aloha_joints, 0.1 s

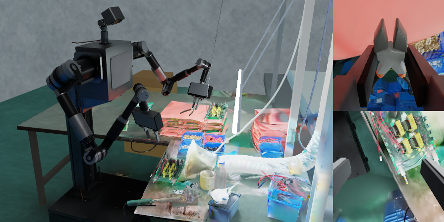R joints 126 -82 -102 -114 41 131 -32, 359 -190 219, 11 29 -95, 94 -33 1, 58. L joints -108 -59 101 -112 -72 112 -111, 415 400 193, -14 -48 -86, 96 -29 0, 21. Camera 960 -1611 924, -33 88 -34, 94 35 0
[-1.880, -1.022, 1.756, -1.959, -1.252, 1.957, -1.937, 0.26, 2.201, -1.432, -1.783, -1.986, 0.718, 2.293, -0.550, 0.70]

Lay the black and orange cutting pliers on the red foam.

[-1.854, -0.975, 1.635, -1.894, -1.270, 2.005, -1.843, 0.00, 2.212, -1.437, -1.790, -1.983, 0.714, 2.296, -0.548, 0.71]
